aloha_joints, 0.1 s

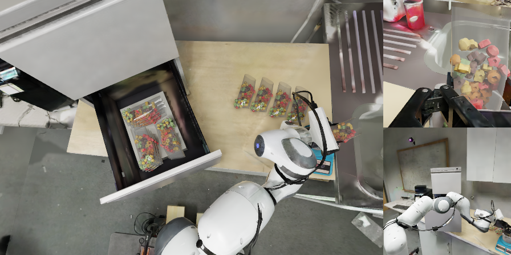R joints -26 55 -26 -72 -87 158 -57, 619 -650 146, 20 -90 -38, -98 -21 -2, 60. Camera 438 -208 952, 24 12 -96, 3 -99 -11
[-0.446, 0.966, -0.448, -1.261, -1.510, 2.751, -0.994, 0.69]

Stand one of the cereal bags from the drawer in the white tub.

[-0.472, 1.004, -0.441, -1.220, -1.516, 2.799, -0.993, 0.69]
